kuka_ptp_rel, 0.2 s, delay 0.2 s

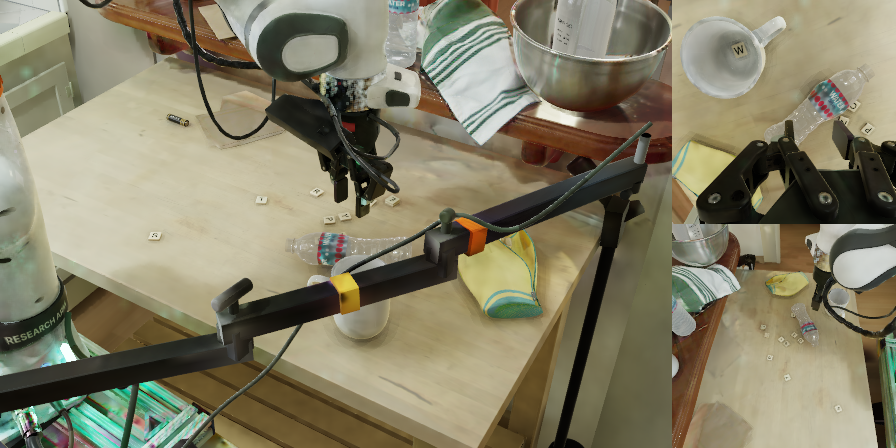R joints -28 -6 -4 -142 0 137 -19, 397 -246 139, 1 -1 -100, 23 97 0, 44. Camera -375 -796 811, 64 48 -60, 60 -80 0

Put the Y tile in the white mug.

PTP_REL {A1 1.34, A2 2.21, A3 1.53, A4 1.49, A5 -0.12, A6 0.81, A7 6.06}
GRIP(44.0)
